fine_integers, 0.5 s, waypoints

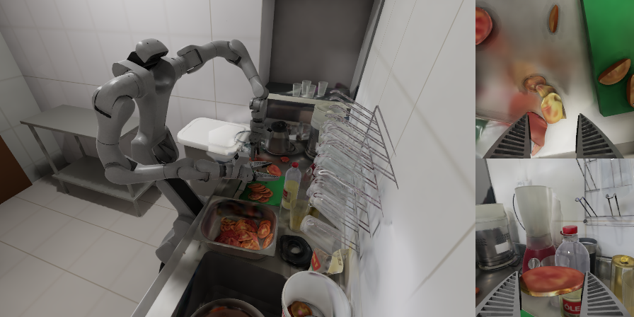R 512 71 210, 80 57 -21, 56 -82 -9, 89. L 344 375 72, -1 1 -100, -17 -99 0, 68. Camera 656 -802 878, -28 77 -56, 94 34 0
51196,7144,21044,-20747,-5575,-16335,8926,34378,37534,7151,-31254,2667,127,6801

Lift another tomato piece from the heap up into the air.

54719,-153,21075,-21482,-4532,-17021,8458,34762,37986,2320,-32152,2548,176,4436
